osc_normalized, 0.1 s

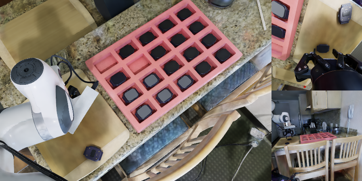R 521 189 53, -1 0 -100, -87 49 1, 76. Camera 308 -38 848, 35 0 -94, 0 -100 0

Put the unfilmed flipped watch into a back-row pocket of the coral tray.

[-0.001, -0.002, -0.016, 0.000, 0.000, 0.000, -0.69]
